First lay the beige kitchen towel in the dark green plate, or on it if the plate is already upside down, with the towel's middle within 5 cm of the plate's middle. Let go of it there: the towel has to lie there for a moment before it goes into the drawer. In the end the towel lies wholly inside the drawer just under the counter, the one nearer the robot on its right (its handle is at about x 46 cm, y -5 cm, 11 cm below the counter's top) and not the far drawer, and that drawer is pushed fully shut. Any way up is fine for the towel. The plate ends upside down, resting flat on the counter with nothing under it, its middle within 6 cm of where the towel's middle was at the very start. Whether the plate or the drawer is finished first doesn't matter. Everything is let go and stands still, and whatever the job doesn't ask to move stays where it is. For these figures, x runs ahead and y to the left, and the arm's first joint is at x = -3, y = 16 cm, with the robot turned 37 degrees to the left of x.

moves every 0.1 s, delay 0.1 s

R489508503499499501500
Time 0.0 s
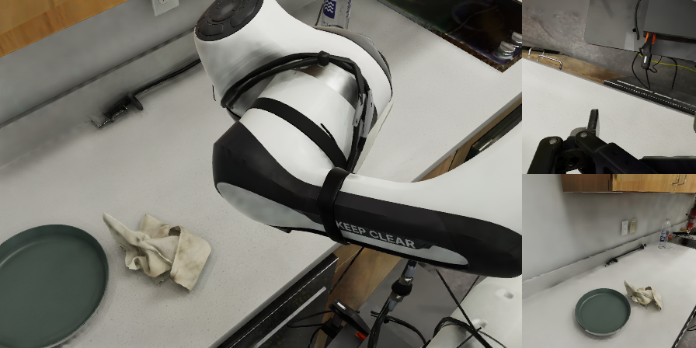C551 R522649362531594510450525417088e588566274

R478515505499499503500
R466523508498498504500
R459528507497498505500
R455530507496498505500
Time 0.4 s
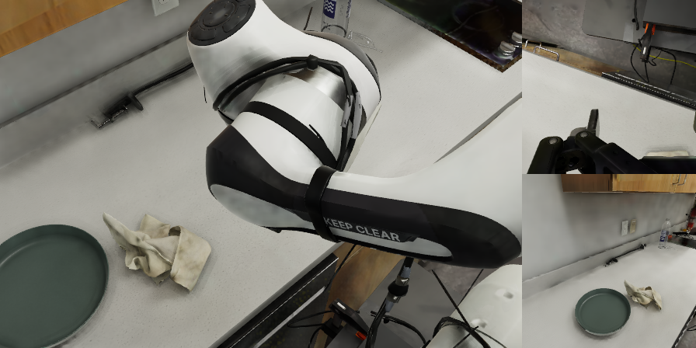C551 R517653364529595510452524416088e585564277

R466521505497499504500
R465519506497500504500
R461519507497500505500
R455521508497499506500
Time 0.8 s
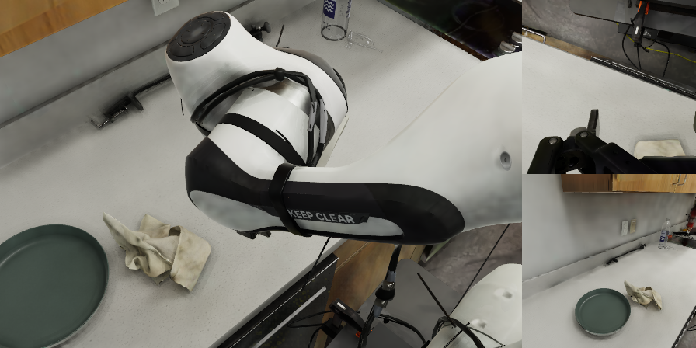C551 R508661366525596509454520414088e578560285

R465516506497500504500
R464518506497500504500
R460520507497500505500
R455523508497499506500
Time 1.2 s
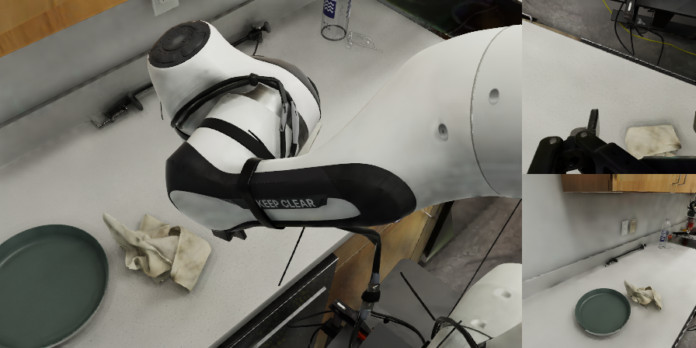C551 R499667369521597508455517412088e571557291

R465518506497500504500
R464519507497500504500
R461520508496500504500
R455523509496499505500
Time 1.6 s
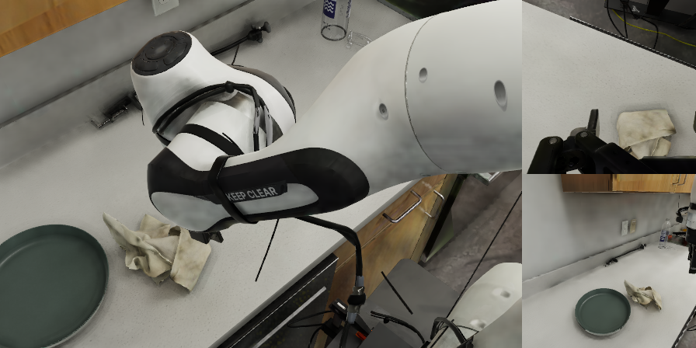C551 R490673371517598507456514411088e563556298

R464518507497499504500
R463520508497499504500
R461521509497499505500
R456524510496498506500
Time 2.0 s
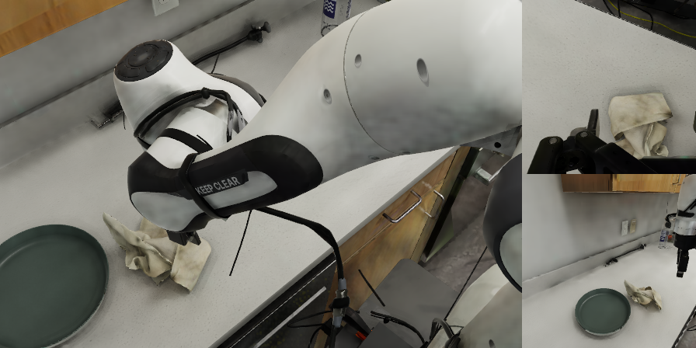C551 R480679373513599506456511411088e555556305

R465518507497498504500
R464520508496497504500
R460521509496497505500
R457522509496497505500
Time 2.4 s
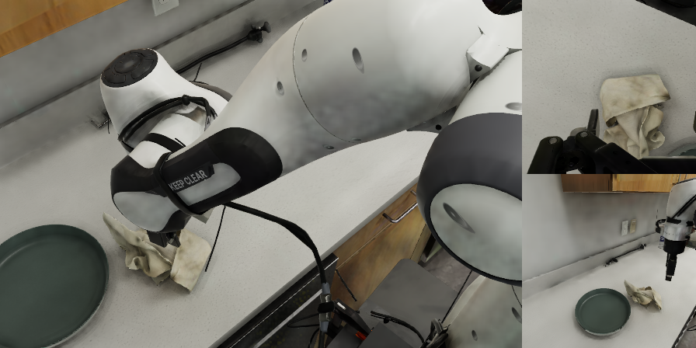C551 R471685376509600504457507410088e547558312

R464519508497497504500
R467518507497498504500
R470515506497498504500
R473513505498498504500
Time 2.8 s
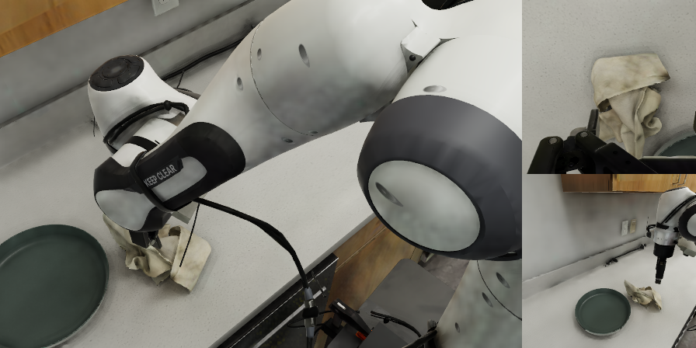C551 R463690378506600502459504409088e540560317

R475511505498498503500
R478509504498498503500
R480507503498498503500
R482506502498498503500
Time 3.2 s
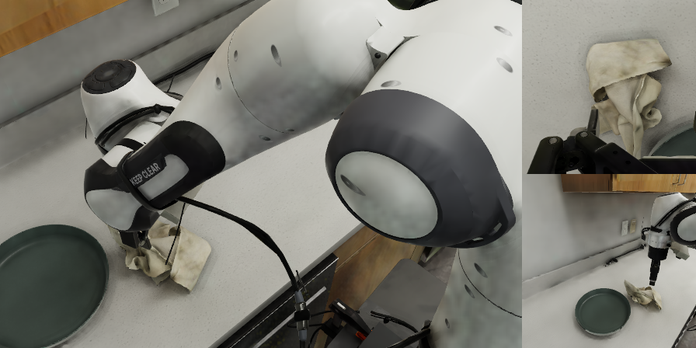C551 R458694380504600501459503409088e536562321

R484505502498498503500
R484505502498498503500
R484505502499499503500
R487504501
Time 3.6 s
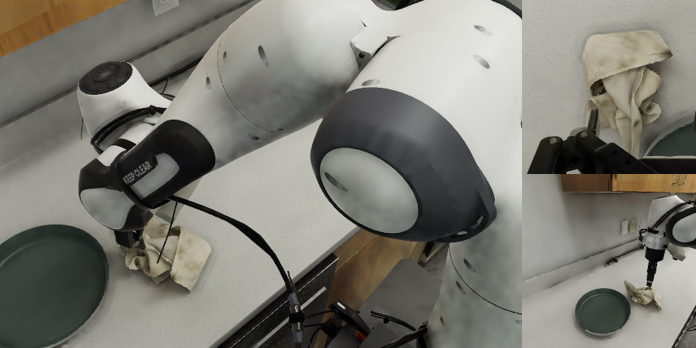C551 R455696380502600500460501408088e533563323

R489503500
R491501500
R492500500
R493499500
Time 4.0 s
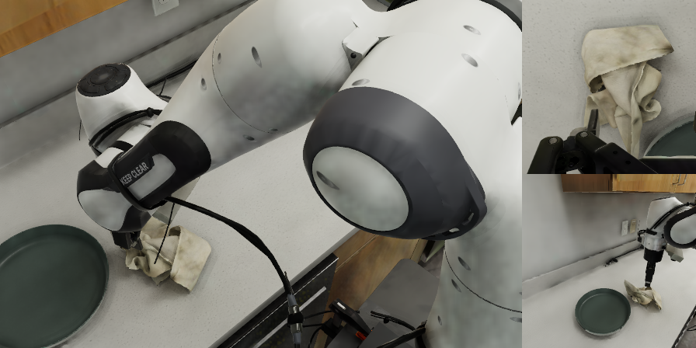C551 R454697381502600501461501408088e532564323

R493499500
R494500500
R496500500
R498501500
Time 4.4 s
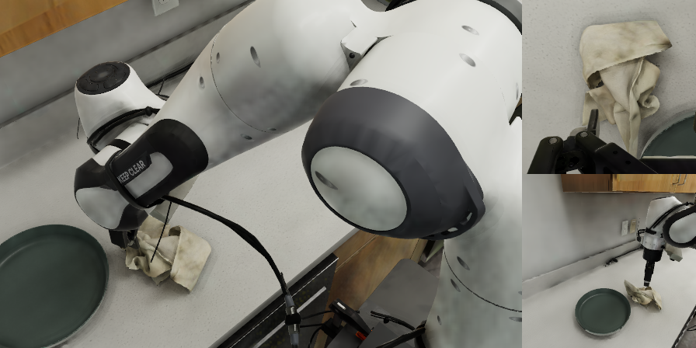C551 R452697381501600500460500408088e532564323

hold
hold
hold
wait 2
R496505502500500500472
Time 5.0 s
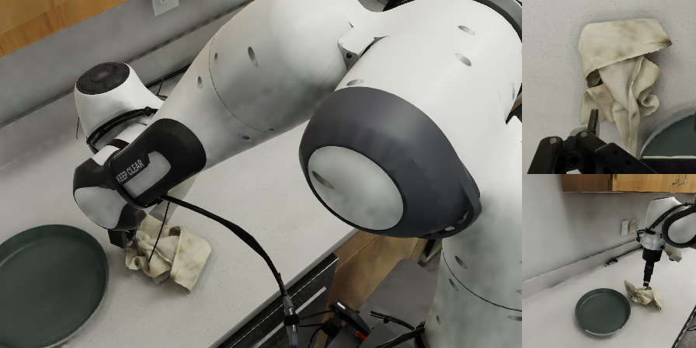C551 R452697381500600500461500408088e532564324

R492511504500500500472
R485521507499500500475
R480530510499500499485
R478533512499500499494
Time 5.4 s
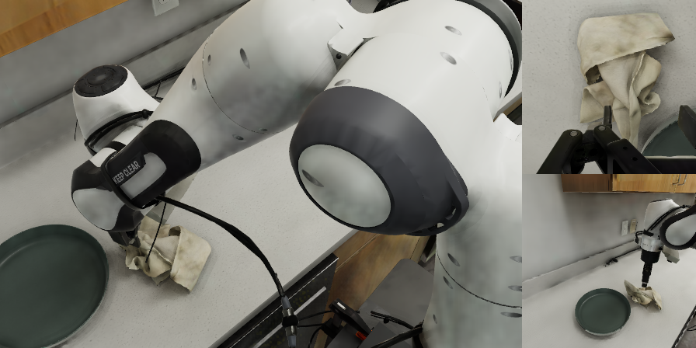C551 R450700382500600500461500408063e529566326

R479532512
R481527511
R487518508
R489513507
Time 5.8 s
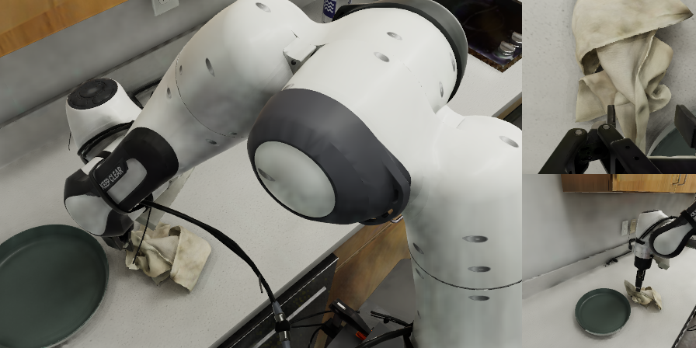C551 R445709385500600499461499408060e522572331

R491510506
R492509506
R493509506
R493509505
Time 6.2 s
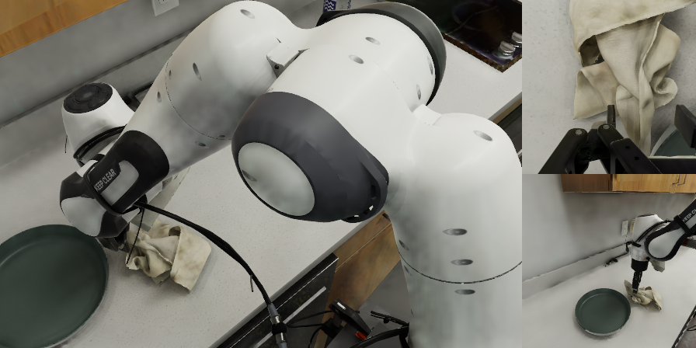C551 R442712386500600498461499408060e519575333

R494509505
R494509505
R495507505
R497505504
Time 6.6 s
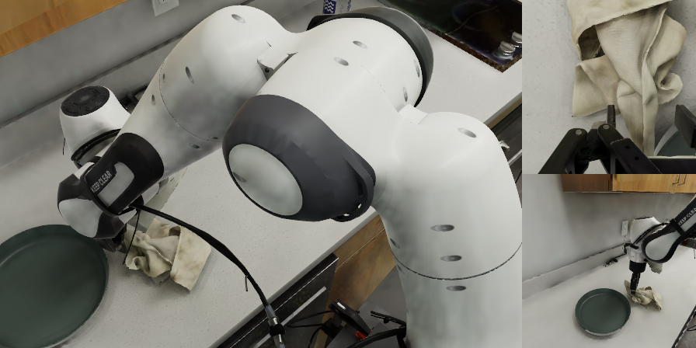C551 R440714387500600498461498408060e517576335

R498503503
R500501502
R500500502
R501500502
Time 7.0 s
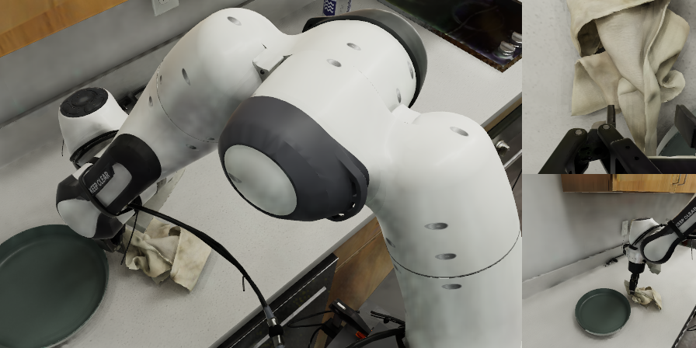C551 R440715387500600498461498408060e517577335

R501500502
R501500502
R501500502
R501500502
R501501502
R501501501
R501500501
hold
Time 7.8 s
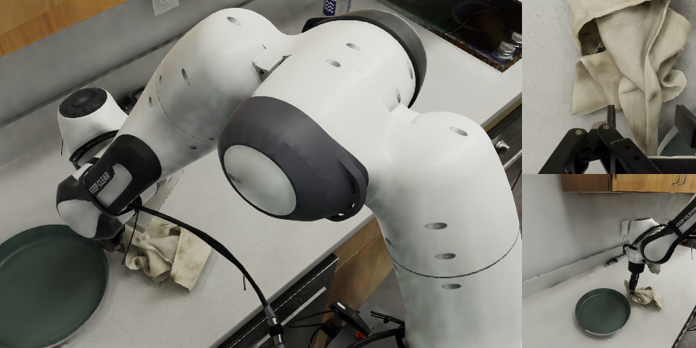C551 R440715388500600499461499408060e517578335

hold
hold
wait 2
R501500500500501500460
R501500500500501500460
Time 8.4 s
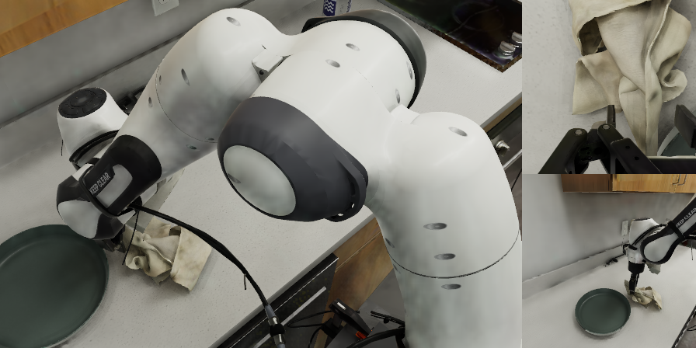C551 R440715388501600499461499408060e516578335

R501500500500500500460
R500500499500500500460
R500500499500500500463
R500500499500500500470
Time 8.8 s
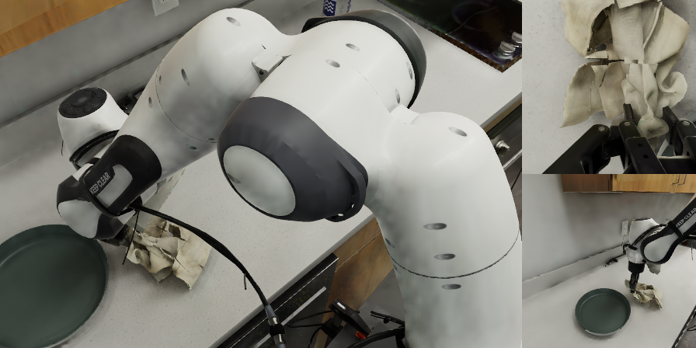C551 R440715388501600499460499408030e516578335

R501500500500500500470
R501500500500500500470
hold
hold
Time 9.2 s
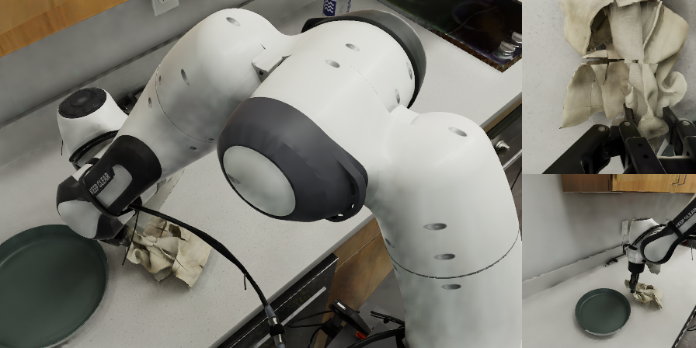C551 R440715388501600499460499408030e516578335

hold
hold
hold
hold
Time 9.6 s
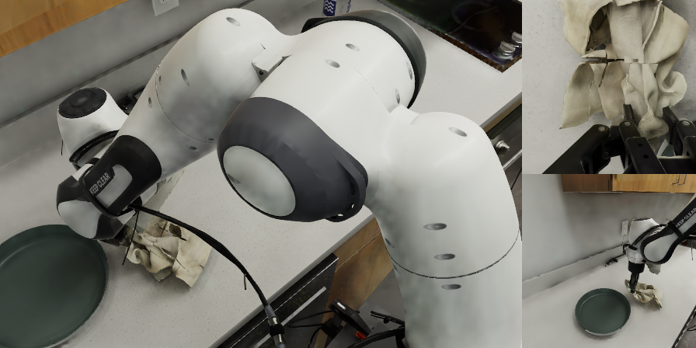C551 R440715388501600499460499408029e516578335

hold
hold
hold
hold
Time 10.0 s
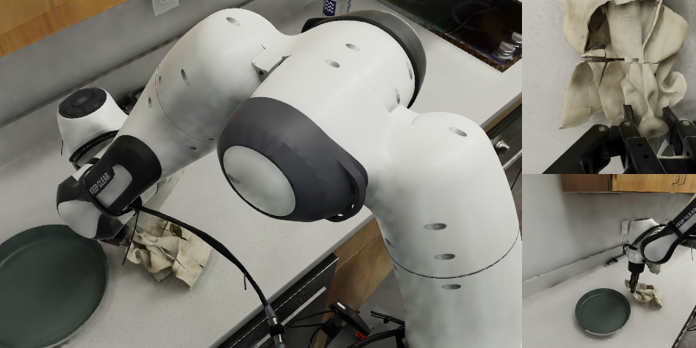C551 R440715388501600499460499408029e516578335

R500490499498500496490
R499480498497500491490
R498464497494500484490
R494450497492500480490
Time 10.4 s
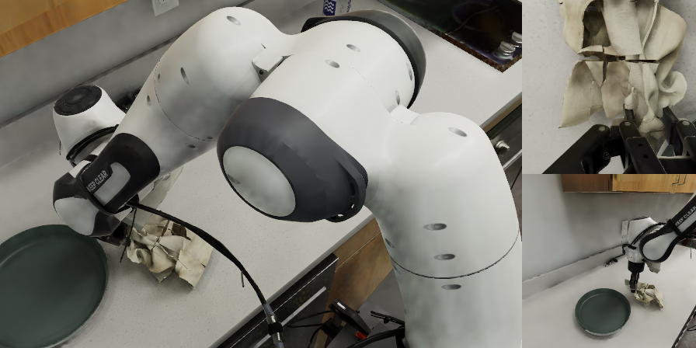C551 R441714387505600497461499408029e516578335

R492442498492500478490
R490441499491500477490
R491461500494500483490
R491483502496501489490
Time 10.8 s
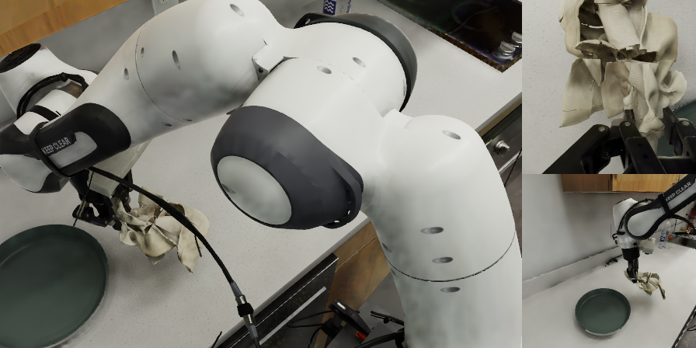C551 R440696386525596489461500408029e514578334

R494499503497501494490
R497505502498500496490
R498503501498500497490
R498499499
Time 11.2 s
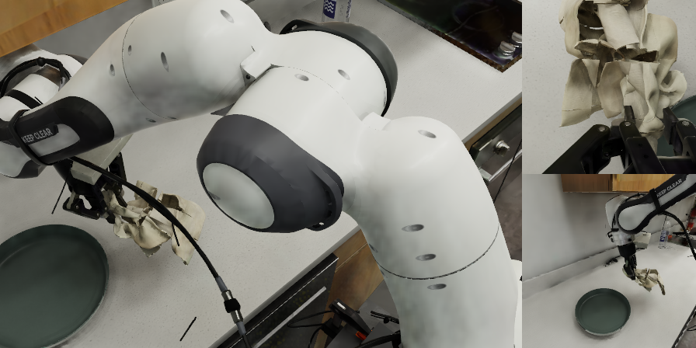C551 R439694387530594487460500408029e511582335

R497497499
R497497499
R498499499
hold
